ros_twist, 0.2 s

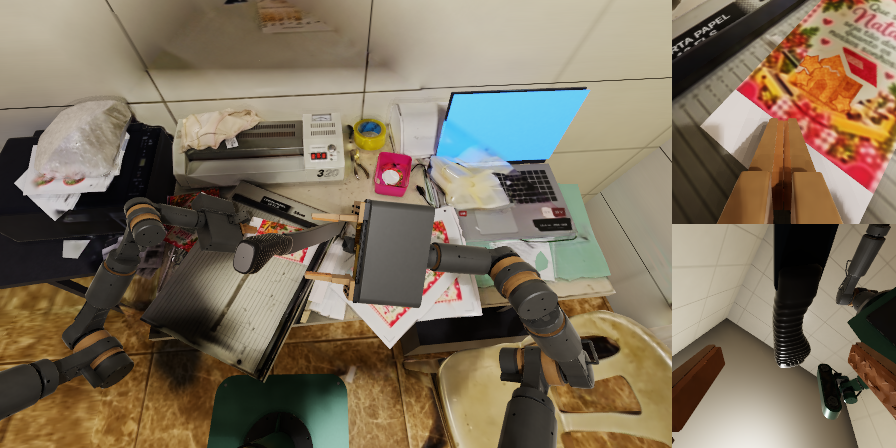R 316 -183 416, 2 98 20, -81 13 -57, 71. L 539 13 55, 24 -60 -76, -93 -36 -1, 0. Camera 137 -203 793, 49 -1 -87, -2 -100 0

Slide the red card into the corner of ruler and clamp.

right_twist: {linear: {x: 0.000, y: 0.000, z: 0.000}, angular: {x: 0.00, y: 0.00, z: 0.00}}
right_gripper: {position: 0.072}
left_twist: {linear: {x: 0.023, y: -0.007, z: 0.006}, angular: {x: 0.00, y: 0.00, z: 0.00}}
left_gripper: {position: 0.000}
